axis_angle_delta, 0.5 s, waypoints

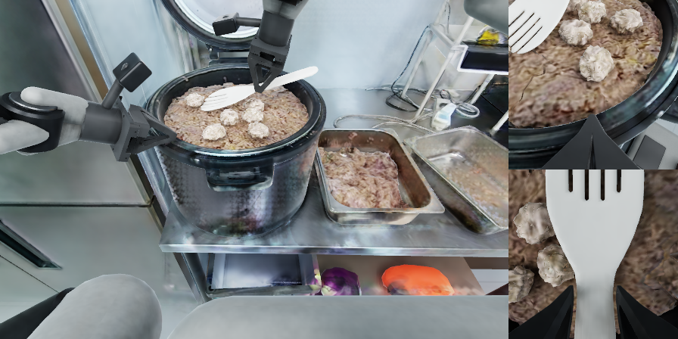R 562 45 323, 7 22 -97, 98 -20 3, 35. L 421 210 293, 46 -68 -57, -83 -56 -1, 0. Base. Camera 65 61 571, 70 0 -71, 0 -100 0

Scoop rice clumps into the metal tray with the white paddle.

right position: 0.2 3.5 -0.4; rotation: 0.78 -0.01 0.62 1.6; gripper: 2.3
left position: 0.0 0.0 -0.5; rotation: 0.24 0.89 0.38 1.0
base: 0.0 0.0 0.0
